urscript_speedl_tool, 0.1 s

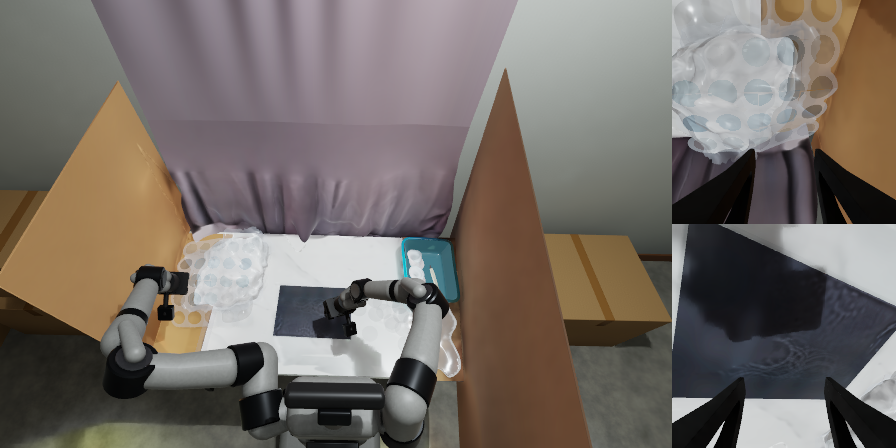R 17 1281 471, -32 94 5, -88 -28 -37, 54. L -483 1078 483, -9 93 35, -100 -8 -3, 40. Camera 1387, 2 83 56, 100 -2 0

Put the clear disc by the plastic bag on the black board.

speedl(in_tool([0.052, -0.055, -0.002, 0.08, 0.06, -0.02]), a=5) # right
rq_move(98) # right
speedl(in_tool([0.000, 0.000, 0.000, 0.00, 0.00, 0.00]), a=5) # left
rq_move(141) # left
